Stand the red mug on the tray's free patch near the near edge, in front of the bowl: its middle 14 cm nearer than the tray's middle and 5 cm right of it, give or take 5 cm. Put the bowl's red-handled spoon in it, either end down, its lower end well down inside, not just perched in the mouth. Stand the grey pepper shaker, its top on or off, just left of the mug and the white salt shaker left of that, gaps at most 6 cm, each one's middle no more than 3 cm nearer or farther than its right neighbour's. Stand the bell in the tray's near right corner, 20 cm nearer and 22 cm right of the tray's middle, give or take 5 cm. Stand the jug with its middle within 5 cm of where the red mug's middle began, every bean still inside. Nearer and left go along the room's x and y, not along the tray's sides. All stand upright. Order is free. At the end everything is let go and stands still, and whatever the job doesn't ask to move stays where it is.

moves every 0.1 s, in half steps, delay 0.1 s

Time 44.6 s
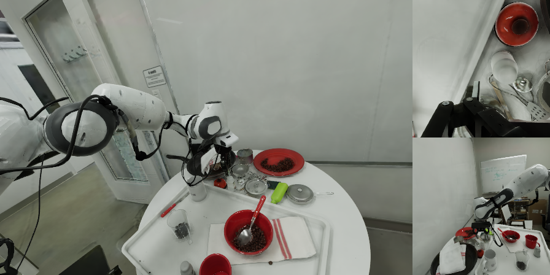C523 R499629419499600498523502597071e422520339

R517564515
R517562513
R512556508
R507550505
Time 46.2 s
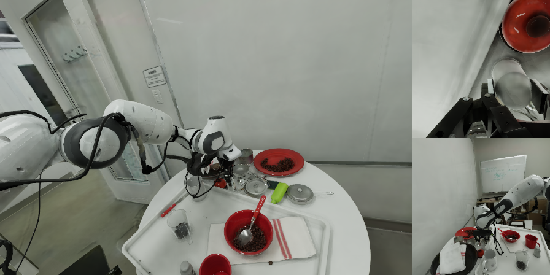C523 R499642418500600499524501597038e424527339

R501502506502498502463
R501502504500498502463
R500502502500498500463
hold
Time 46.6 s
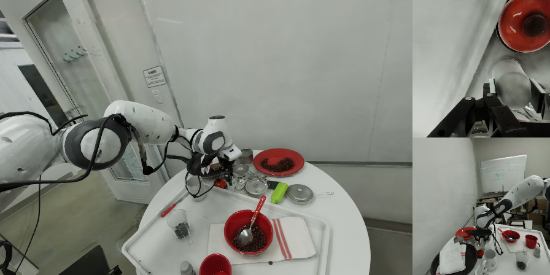C523 R500642419500600500524500597037e424528339

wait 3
R498482498
R499464496
R501438496
R503414493
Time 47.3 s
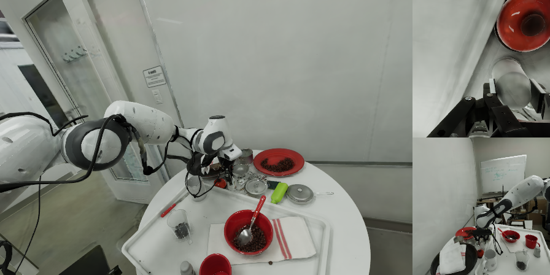C523 R500641419500600500523499597037e424527339

R500420492
R499436486
R496460482
R495478478
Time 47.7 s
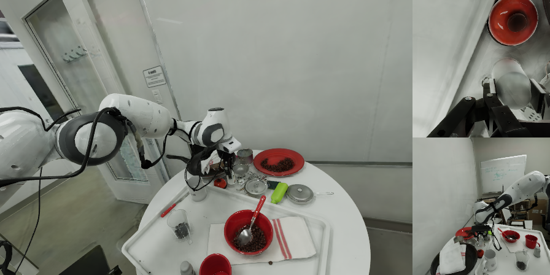C523 R501633421500600501523499597037e424524339

R493486477
R495484478
R494484481
R494486483
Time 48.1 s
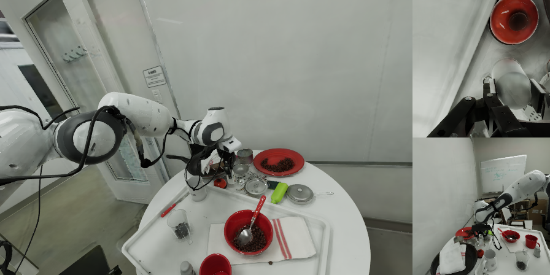C523 R501632420500600501523499597037e423523338

R493492487
R494500491
R495504495
R498506500
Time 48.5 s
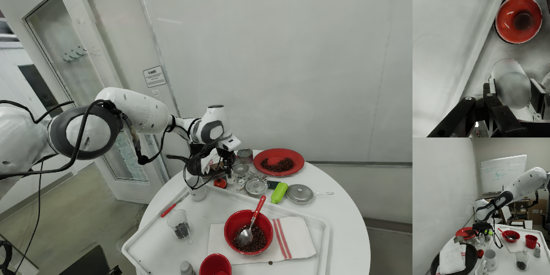C523 R500631418499600500523500597037e423520338

R500504502
R505502505
R507502505
R507502505
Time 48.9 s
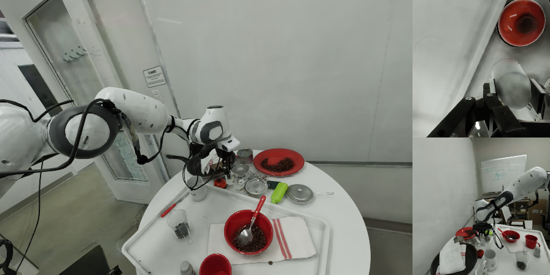C523 R500631418500600499523501597037e423520338

R507502505
R505502505
R505502505
R505502505
R505502505
R505502505
R503502505
R503502503
R503504503
R502504502
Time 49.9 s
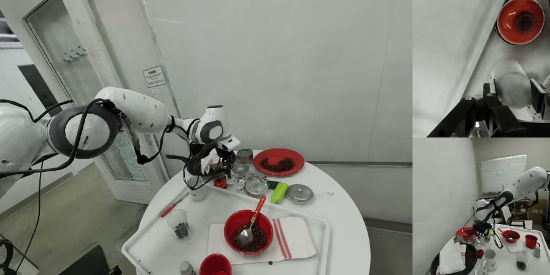C523 R500631418500600499523501597037e423520338

R502504502
hold
hold
hold
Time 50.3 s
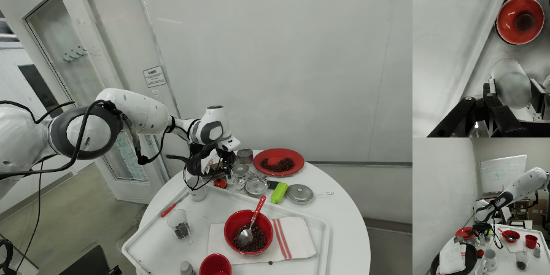C523 R500631418500600499523501597037e423521338

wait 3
R489474488
R479448476
R450434439500498502490
R418428401498494502490
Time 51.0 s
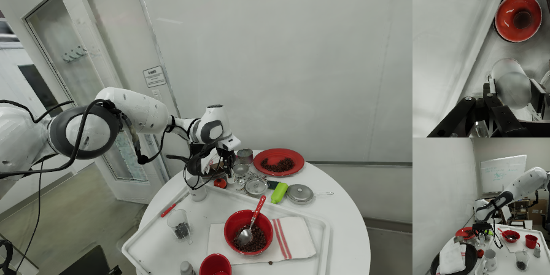C523 R501628418501600500523499597037e422516337

R385436365498492502490
R362444341497488505490
R344452324497488505490
R332466307493488508490
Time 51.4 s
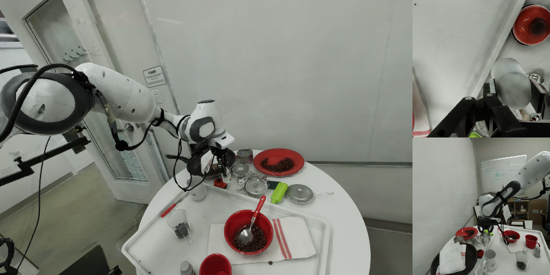C523 R492619406503600502521497598037e416498331

R331474299493488508490
R335470302495488505490
R346460312498486502490
R350452321500486502490
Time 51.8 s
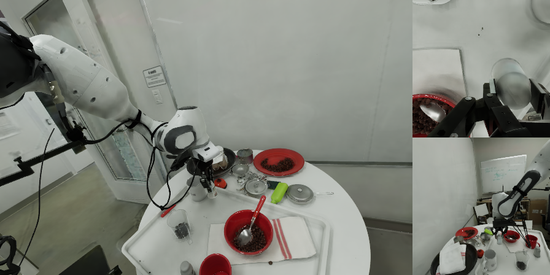C523 R474618383500600499517501598037e407480320

R353450327502486502490
R355450328502488502490
R356452332504488499490
R356454334504488499490
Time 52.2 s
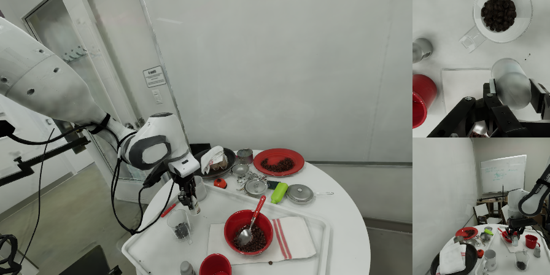C523 R457614361500600498513502599037e397468305

R360470342504488501490
R364486349504490501490
R392532384506492501490
R419572415506494501490
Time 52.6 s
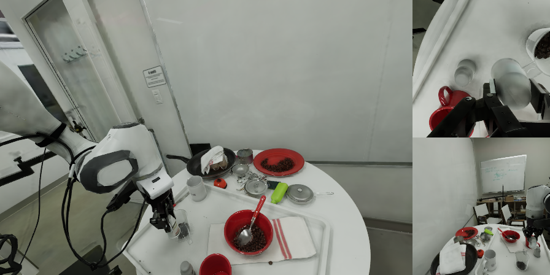C523 R441612342500600498508502600037e390461293

R448604446
R468624466
R481624479
R490620484
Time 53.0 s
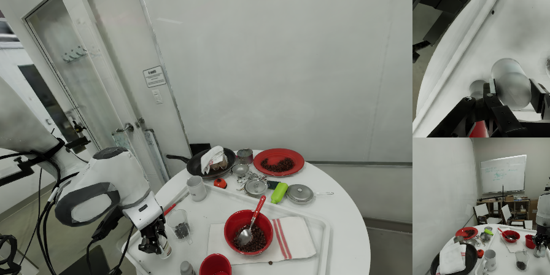C523 R435626337500600501507499600037e394464298

R497598486
R501574487
R502550489
R502532489
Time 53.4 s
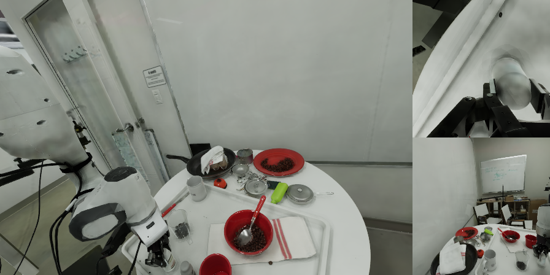C523 R435638336500600500506500600037e404472309

R500516490
R498506490
R498502488
R496500489
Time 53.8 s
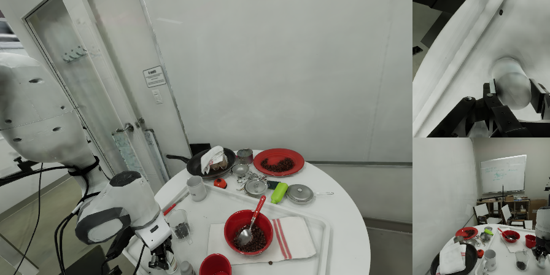C523 R435640336500600500506500600037e407474311

R495498487
R497498486
R497498486500500500528
R495498487500500500528
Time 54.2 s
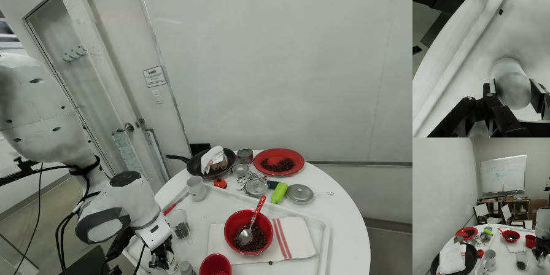C523 R436640336499600500506500600037e407474311

R494498489500500500528
R494498493500500500520
R495498497500500500512
hold
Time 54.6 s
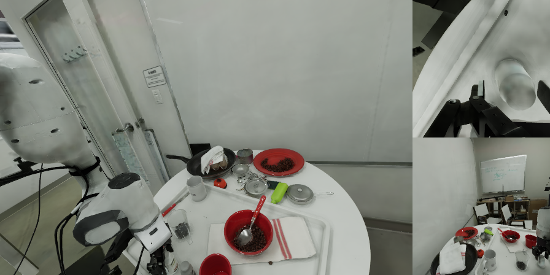C523 R435641335499600500506500600065e408474311

hold
hold
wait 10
R500470498
R500438500
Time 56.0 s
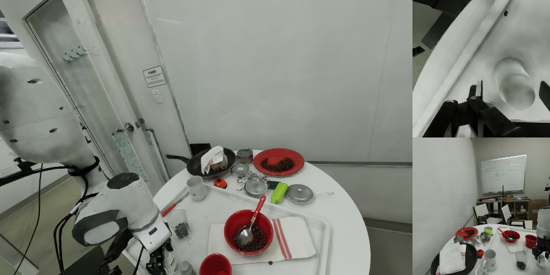C523 R435640335500600500506500600065e405472309

R498392500
R494354501
R496332521500492500500
R496326538502484502500
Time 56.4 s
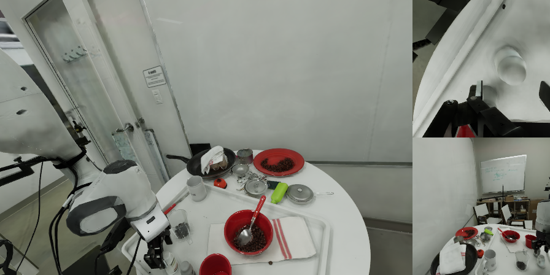C523 R438625335500600499504501600065e395465300

R517362572502464502500
R542400600502448502500
R567444625498434500493
R585476639494428499493
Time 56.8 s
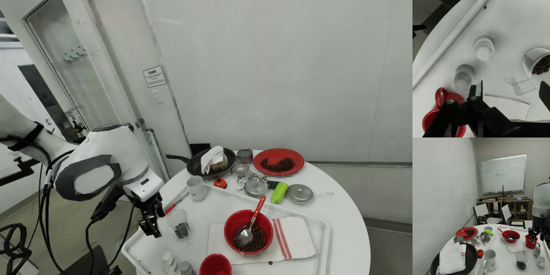C523 R440605348500600503483497599063e386460286

R593498650492424500492
R598510655490422500500
R599516659490420500495
R600518663490420500500
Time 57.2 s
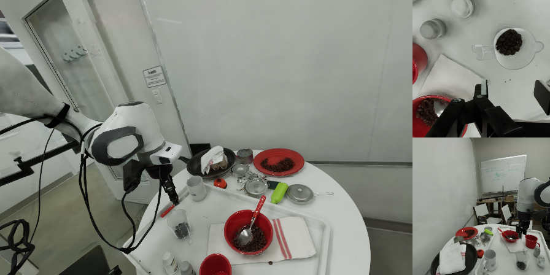C523 R451601368500600503448497585054e390463297

R600516663492420500495
R602516662492422500500
R601514660492422500488
R601514660492422502490
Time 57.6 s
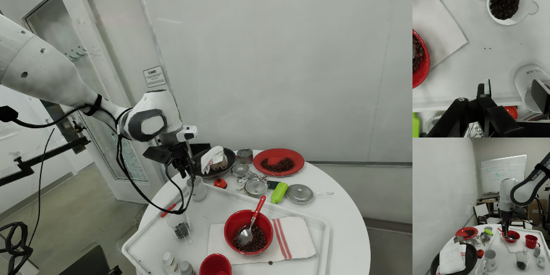C523 R462599390501600502419499559046e397471312

R602516662494420501493
R604516662494420499500
R605538658494422499500
R604558654493424497500
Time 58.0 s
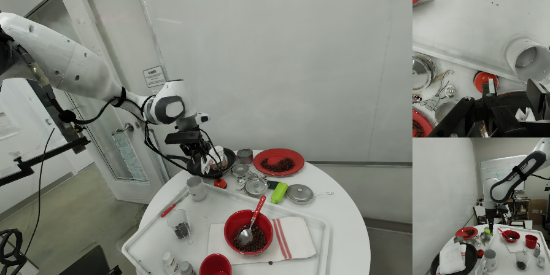C523 R474596412499600503403499523039e406483324

R585612619493444497500
R565658584493462497500
R545692550493478497500
R531702528493486497500
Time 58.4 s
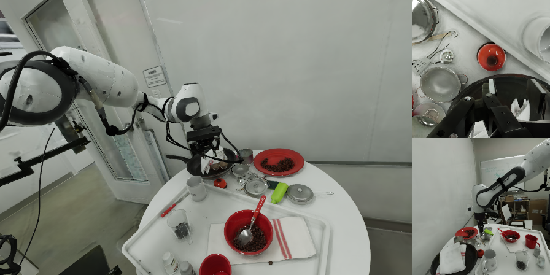C523 R481611424498600501400498501039e414500334

R527648523495492495500
R523592520497494495500
R522542518499494494500
R520516516501494494500
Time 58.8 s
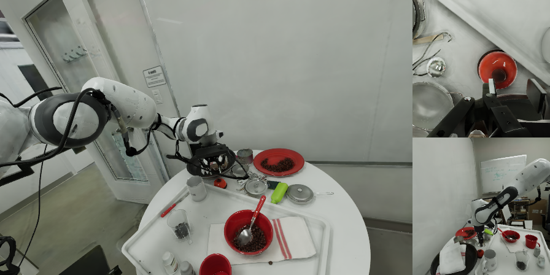C523 R482628425498600500400498500039e418512339

R517510511499494494500
R512516508499494496500
R507520505
R504522501
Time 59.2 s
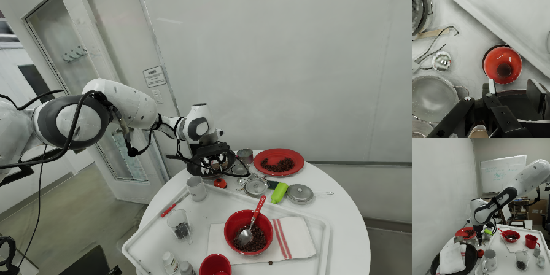C523 R484627427500600500400500498039e418514339

R504516501
R502508502
hold
R500494502
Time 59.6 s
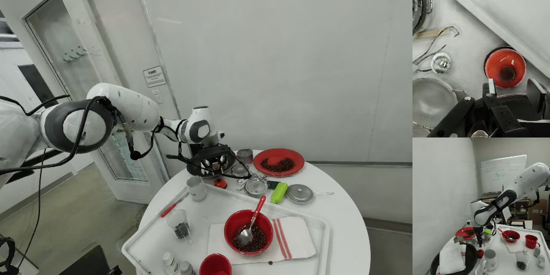C523 R485630427500600500400500497039e419516340

R500494500
R498496498
R497498497
R497498497
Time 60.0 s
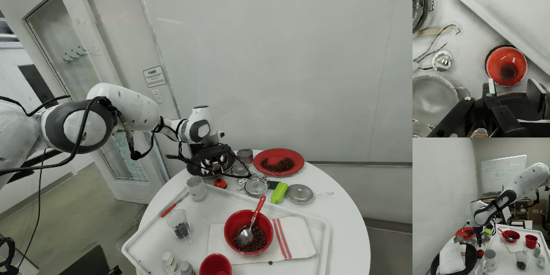C523 R485630427500600500400500497039e419516340

R497498497
R497498497
R497498497
R497498497
R497498497
R497498497
R497498497
R497498497
R497498497
R500510502
R502520508
R502530510
R504540511
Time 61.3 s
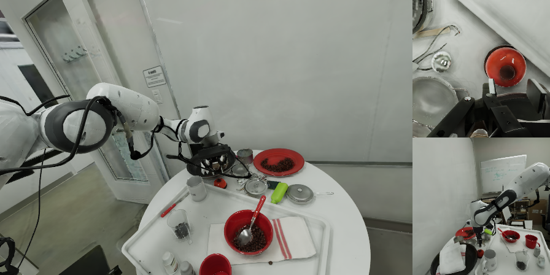C523 R484630427500600500400500497039e419516340

R506546511
R509546512
R509544512
R509542512
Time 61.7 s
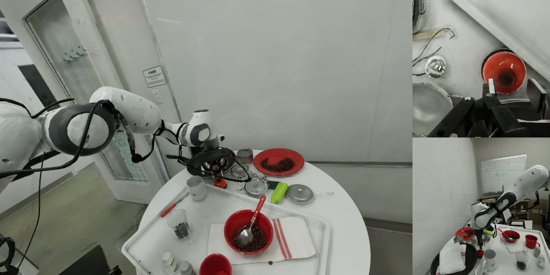C523 R483634426499600499400499497039e419518340

R507538513
R506538511
R506534509
R506530509
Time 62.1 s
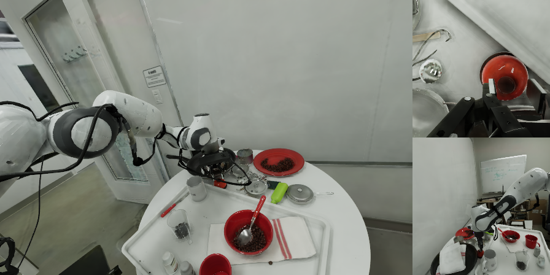C523 R483639426499600499400499497039e419520341

R508522509
R508516509
R508514510
R508512510
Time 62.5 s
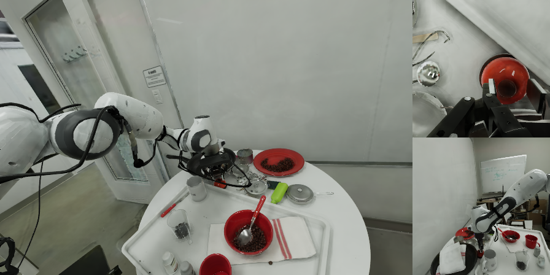C523 R483640426499600499400499497039e420521341

R506512511
R506510509
R506506507
R505502505
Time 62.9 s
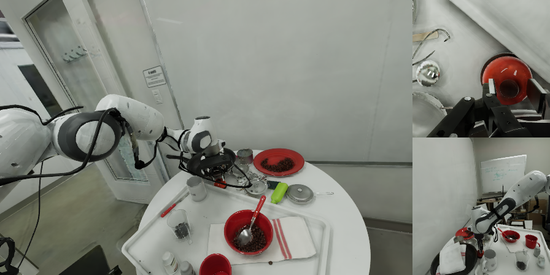C523 R483642427500600500400500497039e420523341

R503500503
hold
hold
R497498497
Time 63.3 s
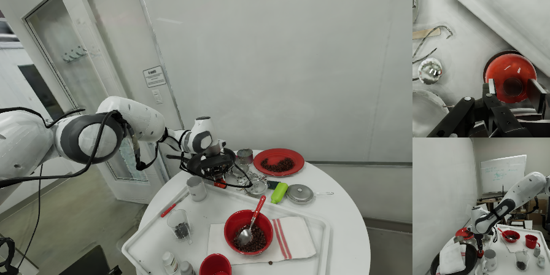C523 R484642428500600500400500497039e420524341

R497498497
R497498497
R497498497
R497498497
R497498497
R497498497
R497498497
R497498497
R497498497
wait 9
R500502498
R500506498
R500510498
R500512498498500500461
R500516500500500500461
